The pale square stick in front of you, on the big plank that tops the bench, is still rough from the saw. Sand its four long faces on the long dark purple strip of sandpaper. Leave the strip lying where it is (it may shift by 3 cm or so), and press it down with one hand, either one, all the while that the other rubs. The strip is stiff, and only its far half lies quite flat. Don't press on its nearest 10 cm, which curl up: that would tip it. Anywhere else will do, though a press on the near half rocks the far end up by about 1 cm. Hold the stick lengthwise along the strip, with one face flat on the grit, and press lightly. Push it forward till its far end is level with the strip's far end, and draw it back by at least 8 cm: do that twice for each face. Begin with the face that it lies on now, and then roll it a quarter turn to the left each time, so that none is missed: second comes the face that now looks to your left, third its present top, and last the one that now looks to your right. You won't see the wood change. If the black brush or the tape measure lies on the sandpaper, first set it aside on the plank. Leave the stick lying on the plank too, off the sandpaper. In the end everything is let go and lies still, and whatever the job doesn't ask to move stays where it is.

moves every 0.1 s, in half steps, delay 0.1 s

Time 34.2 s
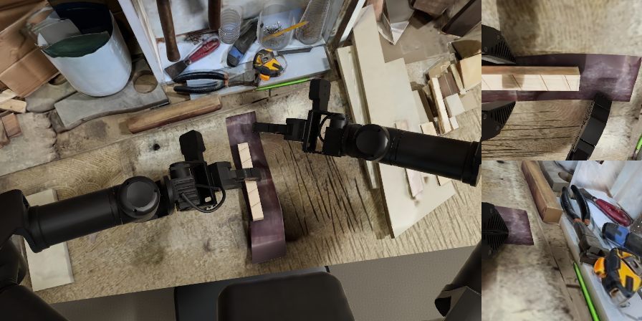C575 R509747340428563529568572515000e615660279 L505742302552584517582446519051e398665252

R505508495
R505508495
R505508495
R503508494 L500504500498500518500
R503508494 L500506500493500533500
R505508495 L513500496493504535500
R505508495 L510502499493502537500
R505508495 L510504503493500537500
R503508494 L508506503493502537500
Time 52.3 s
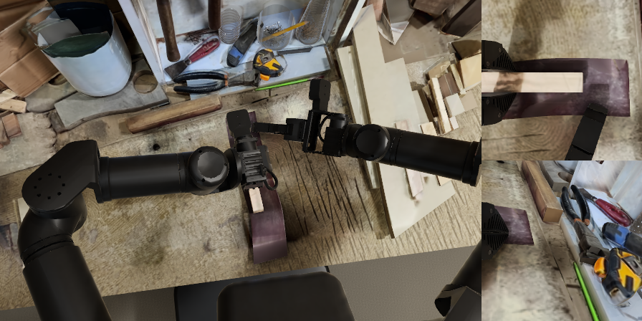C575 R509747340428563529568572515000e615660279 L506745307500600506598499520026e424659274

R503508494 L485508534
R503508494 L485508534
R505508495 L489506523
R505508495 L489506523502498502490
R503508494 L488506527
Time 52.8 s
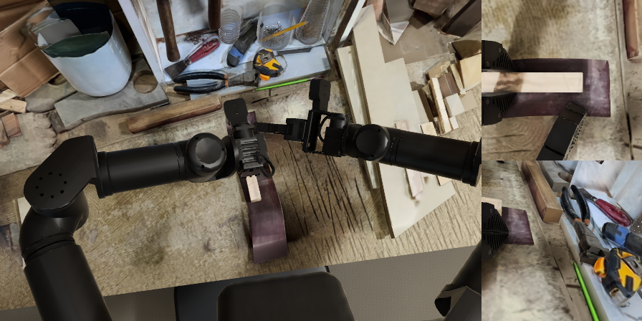C575 R509747340428563529568572515000e615660279 L504745314500600507598499520026e425658275

R503508494 L487506533
R505508495 L488506531
R505508495 L488506531502498502490
R503508494 L490506531
R503508494 L490506531
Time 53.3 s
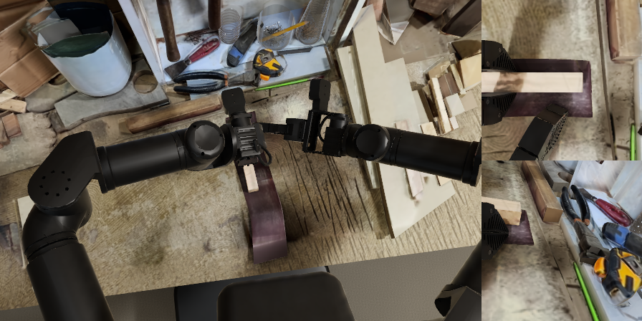C575 R509747340428563529568572515000e615660279 L503746321499600508598499521026e427658275

R505508495 L488506531
R505508495 L489506521
R503508494 L494506497
R503508494 L501504480e489516494
R505508495 L504506468e487516492
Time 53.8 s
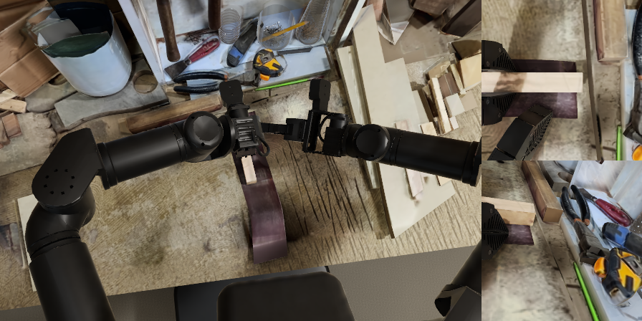C575 R509747340428563529568572515000e615660279 L501746325499600509598499522026e428658276

R505508495 L510506461
R503508494 L510506461
R503508494 L507506463
R505508495 L507506463
R505508495 L508506461
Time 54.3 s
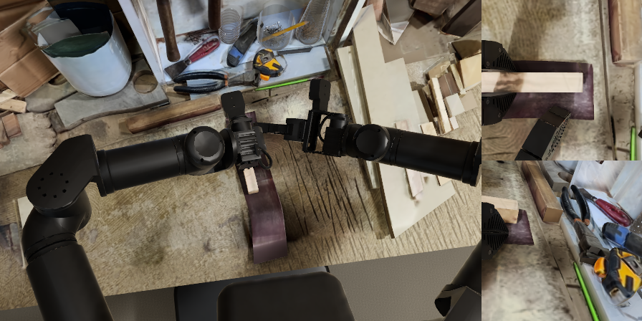C575 R509747340428563529568572515000e615660279 L503746319499600509598499522026e426660274

R503508494 L506506473
R503508494 L506506473496502499490
R505508495 L507506467
R505508495 L508506461
R503508494 L508506459
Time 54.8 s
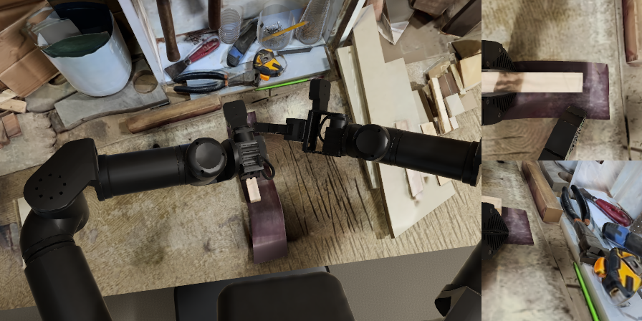C575 R509747340428563529568572515000e615660279 L504745313499600509598499522026e425660274

R503508494 L508506461496502499490e498494500
R505508495 L508506461e500492502
R505508495 L506504460
R503508494 L506504460
R503508494 L504506468
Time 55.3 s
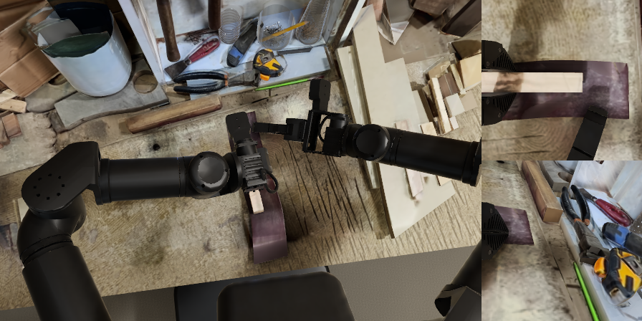C575 R509747340428563529568572515000e615660279 L506745305500600508598499522026e423660273

R505508495 L502502482500500484490
R505508495 L499498490502500468490
R503508494 L497494492505500462490
R503508494 L501494492508500461490
R505508495 L503494492508500461490
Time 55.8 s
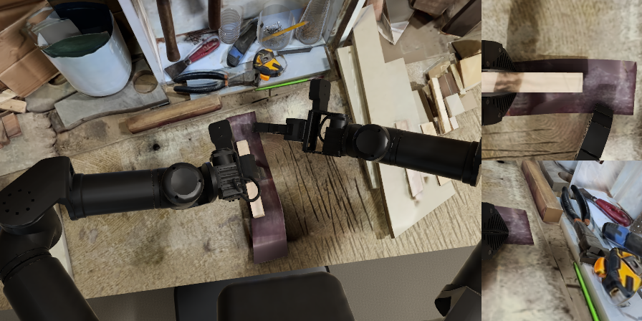C575 R509747340428563529568572515000e615660279 L506744303522597512595476521026e411662266

R505508495 L501496492505500462490
R503508494 L503498492505500462490
R503508494 L501502496507498463490
R505508495 L501504494507498463504
R505508495 L501506492505500462500
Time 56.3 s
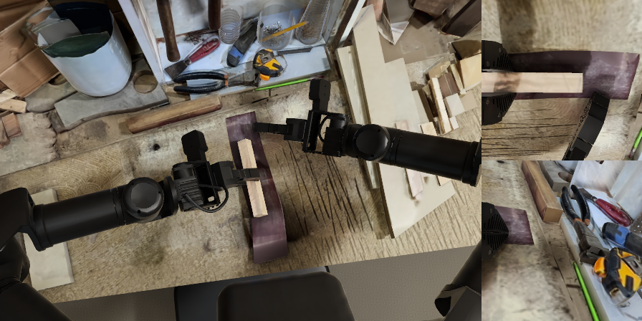C575 R509747340428563529568572515000e615660279 L507743303555581519579442518026e397666251

R503508494 L499510494505498462500
R503508494 L496512497507498463500
R505508495 L497516494505498466500
R505508495 L494518497504498470500
R503508494 L496510497502500484514
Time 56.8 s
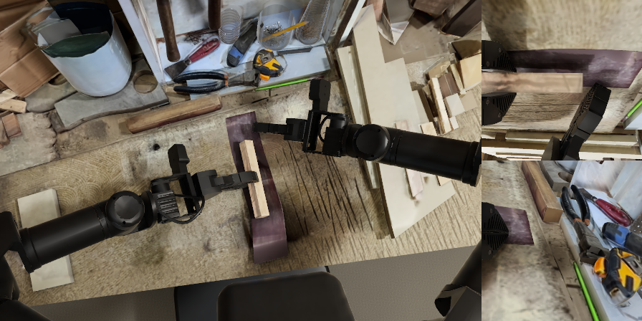C575 R509747340428563529568572515000e615660279 L508743303579556525554417514026e392670242

R503508494 L496504497498500498513
R505508495 L496486497496500514524
R505508495 L490476499494500527517
R503508494 L494472499497502522512
R503508494 L502480502497502524505
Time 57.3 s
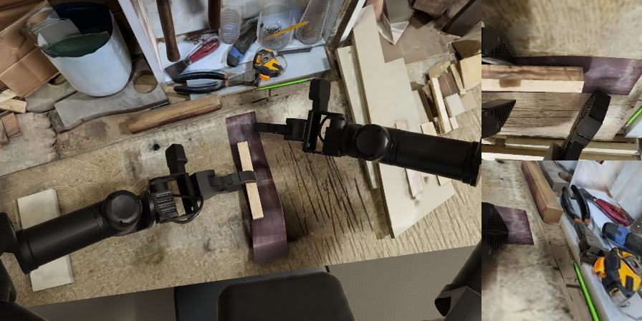C575 R509747340428563529568572515000e615660279 L506743302574563523561423517048e392669242

R505508495 L502498500493502535500
R505508495 L510492499495504536500
R503508494 L508494501495502536500
R503508494 L506494501497502520500
R505508495 L510492501
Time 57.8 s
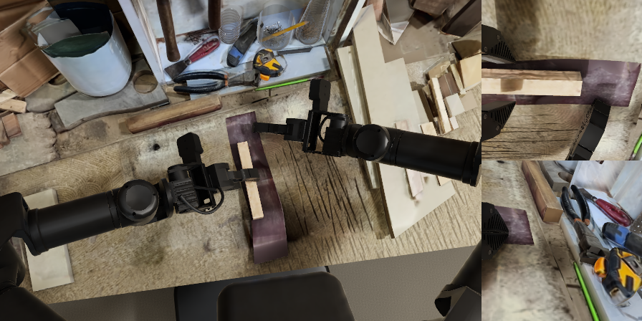C575 R509747340428563529568572515000e615660279 L505743302552584518581446520051e397665251

R503508494
R503508494
R505508495
R505508495
R503508494
R503508494
R505508495
R505508495
R503508494
R503508494
R503508494
R503508494 L498502500498500516500
R505508495 L498506500493500533500
R503508494 L508502503493502537500
R503508494 L507502507493502537500
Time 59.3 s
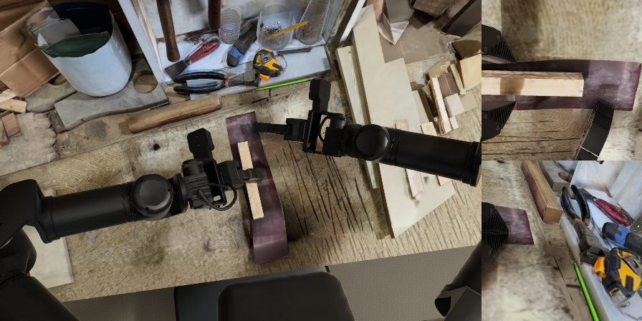C575 R509747340428563529568572515000e616660279 L505744302537592514590461521051e403664258

R503508494 L503504508493500537500
R505508495 L503504506493500535500
R505508497 L503506505493500533500
R503508494 L501508504495500534500
R503508494 L499506504498500518460
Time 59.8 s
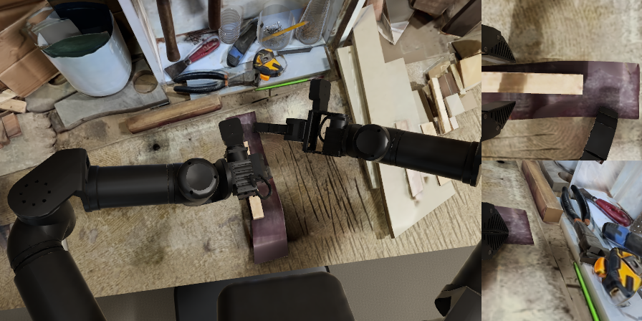C575 R509747340428563529568572515000e616660279 L506745302504600507597495522051e419661271

R503508494 L500502502499500504460
R505508495 L494502501500498500460
R505508495 L498502500500500500475
R503508494 L498502500500500500475
R503508494 L498502500500500500475
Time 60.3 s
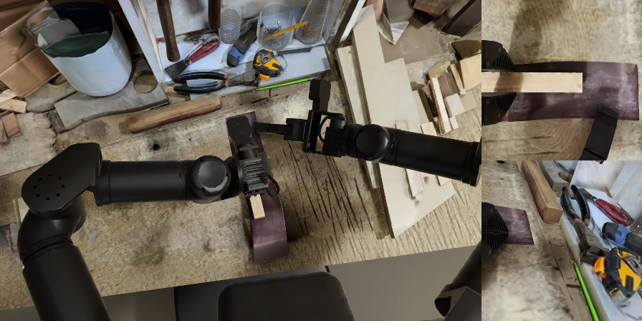C575 R509747340428563529568572515000e616660279 L506745303499600506598499522026e424660274

R503508494 L496502512
R503508494 L495504523
R505508495 L492504531
R505508495 L490504531
R503508494 L489506533
R503508494 L489506533502498502490
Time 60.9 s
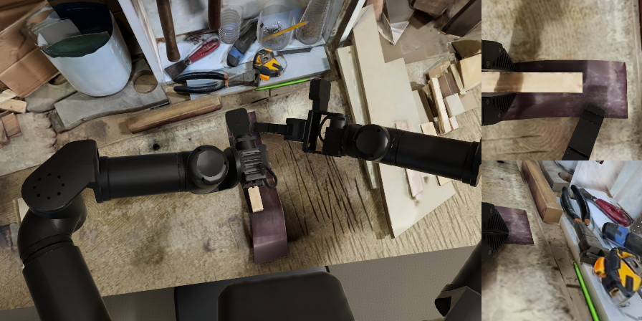C575 R509747340428563529568572515000e616660279 L505745308500600506598499521026e424659274

R505508495 L489506533
R505508495 L489506533
R503508494 L489506533
R503508494 L487506533502498500490
R505508495 L487506533
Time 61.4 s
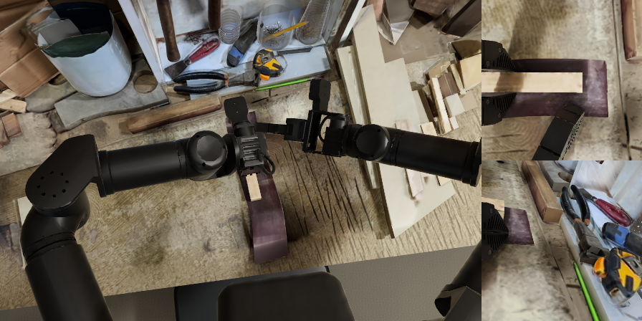C575 R509747340428563529568572515000e616660279 L504745315500600507598499521026e426658275

R505508495 L487506535504498503490
R503508494 L487506535
R503508494 L487506533
R505508495 L485506532
R503508494 L488506531
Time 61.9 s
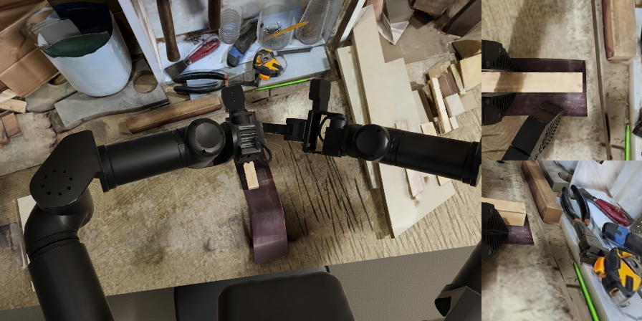C575 R509747340428563529568572515000e616660279 L502746323499600508598499521026e428658275

R503508494 L493506507
R505508495 L498506484
R505508495 L502506470e487516492
R503508494 L505506462e489516492
R503508494 L509506463
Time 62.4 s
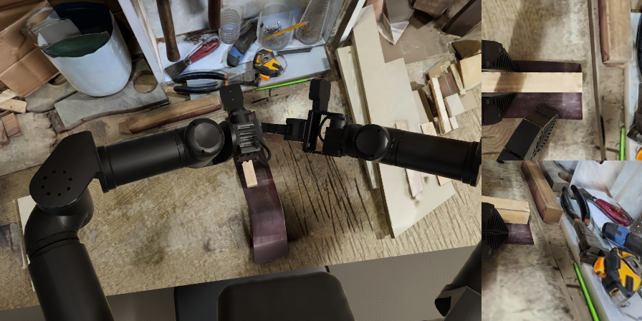C575 R509747340428563529568572515000e616660279 L502746323498600510597499523026e427659275

R505508495 L510506461
R503508494 L507506463496500499490
R503508494 L507506463
R505508495 L506508473
R505508495 L506506471
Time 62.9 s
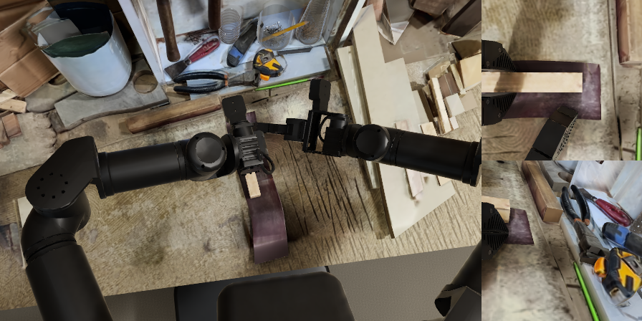C575 R509747340428563529568572515000e616660279 L503745316499600509597499523026e425660274

R503508494 L505506464
R503508494 L508506461496502499490
R505508495 L505506462
R505508495 L505506462
R503508494 L506506460e500494502
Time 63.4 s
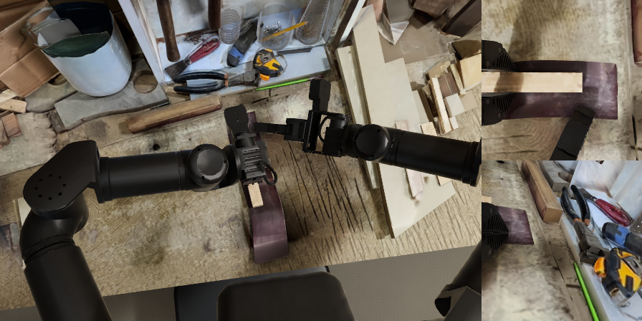C575 R509747340428563529568572515000e616660279 L505745310499600508597499523026e424660274

R503508494 L508506461496502501490e502492502
R505508495 L506506460496502501490
R505508495 L504506470
R503508494 L499508494
R503508494 L494508513
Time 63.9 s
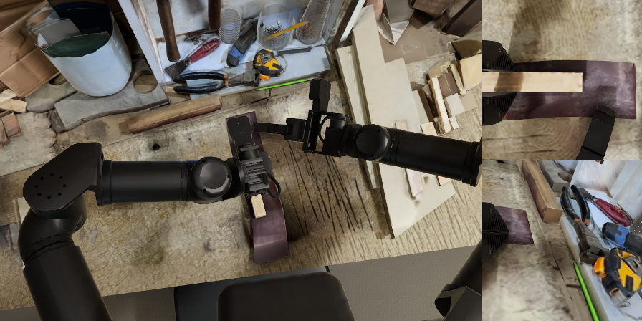C575 R509747340428563529568572515000e616660279 L506745303499600507597499523026e424660274

R505508495 L490506525
R505508495 L489506533
R503508494 L487508535
R503508494 L487508533
R505508495 L485506534502498502490
